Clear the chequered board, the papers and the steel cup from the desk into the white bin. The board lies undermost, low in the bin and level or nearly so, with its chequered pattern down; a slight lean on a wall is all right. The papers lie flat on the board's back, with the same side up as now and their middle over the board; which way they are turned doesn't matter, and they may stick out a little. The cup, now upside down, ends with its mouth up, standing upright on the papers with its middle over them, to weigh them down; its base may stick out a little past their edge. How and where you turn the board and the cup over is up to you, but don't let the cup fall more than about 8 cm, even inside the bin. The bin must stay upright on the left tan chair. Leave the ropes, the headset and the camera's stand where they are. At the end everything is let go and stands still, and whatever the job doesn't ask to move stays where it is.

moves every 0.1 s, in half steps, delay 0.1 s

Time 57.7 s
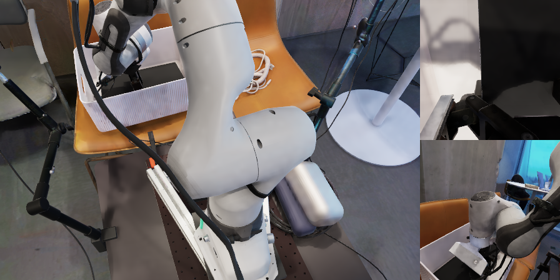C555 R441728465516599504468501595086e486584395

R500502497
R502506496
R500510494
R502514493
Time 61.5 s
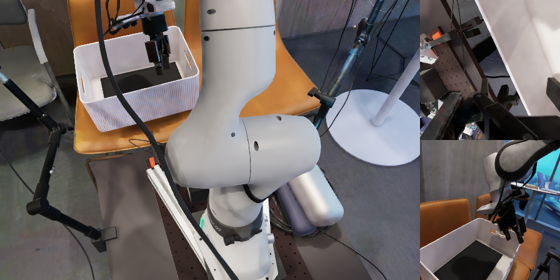C555 R467689445514584448516550585067e503567389

R538458442475514511500
R543462443475516511493
R548464436474518509493
R557464428469520510495e526480484
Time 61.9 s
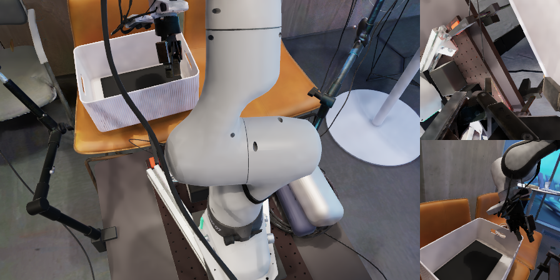C555 R476686437509578438524559577060e507566388

R540468442475514511500e518482485
R542472444482510513493
R543476440486506512493
R551476431488506513495
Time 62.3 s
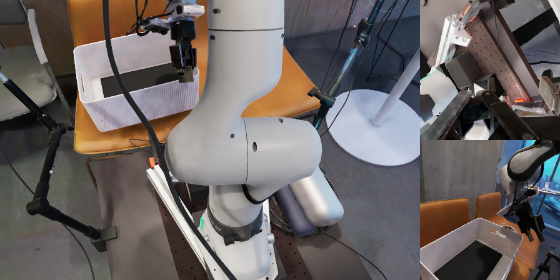C555 R486685430505571430531566569053e510564387

R539474441490504513500
R543480440493504514493
R546484440496502514493
R555492435499500514495
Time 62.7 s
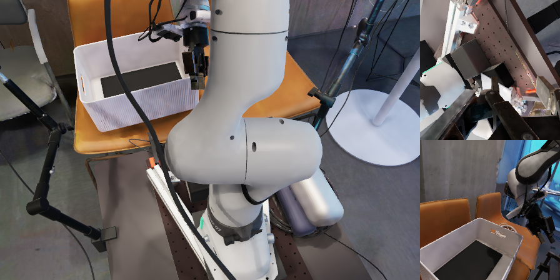C555 R495685423504568426533569565046e513561384

R543492448500500513500
R549498446500498513500
R553502445502496512500
R562508440502496512500
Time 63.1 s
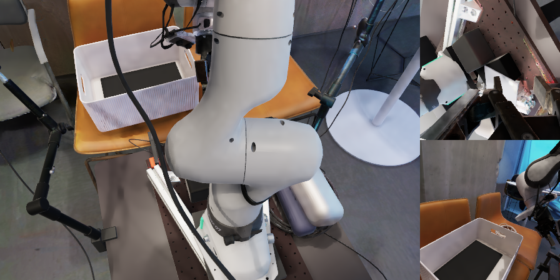C555 R504686414501567425533570563043e516557380

R550504450502496512500
R551510449502496512500
R553514448503496510500
R554520446503496510500
